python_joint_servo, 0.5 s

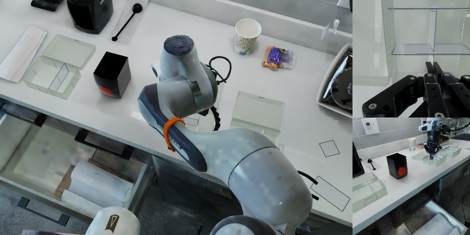R joints 79 -57 -88 -135 -63 113 -52, 468 -104 54, 1 3 -100, -99 16 -1, 1. Camera -1 -151 962, 45 4 -89, 9 -100 0
arm.servo_j([1.380, -0.987, -1.534, -2.357, -1.097, 1.977, -0.907])
arm.gripper.move(0.001)

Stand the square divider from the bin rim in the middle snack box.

arm.servo_j([1.367, -0.981, -1.534, -2.379, -1.102, 2.007, -0.903])
arm.gripper.move(0.000)
